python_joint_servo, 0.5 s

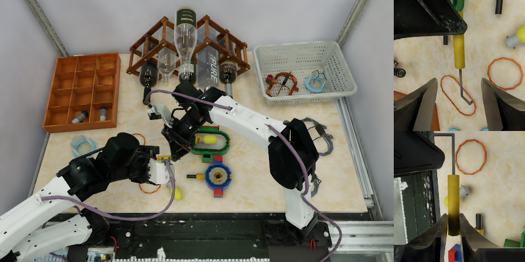R joints 47 112 96 -53 -43 -21, 212 68 149, -32 67 -66, 87 -6 -48, 14. L joints -48 48 44 -39 3 51, 187 128 169, 44 -57 -69, -85 0 -53, 55. Camera -153 -37 957, 48 4 -87, 0 -100 -4
right.servo_j([0.825, 1.948, 1.667, -0.918, -0.748, -0.369])
right.gripper.move(0.014)
left.servo_j([-0.842, 0.841, 0.760, -0.688, 0.047, 0.890])
left.gripper.move(0.055)

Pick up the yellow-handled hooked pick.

right.gripper.move(0.000)
left.servo_j([-0.880, 0.931, 0.734, -0.570, 0.004, 0.818])
left.gripper.move(0.056)
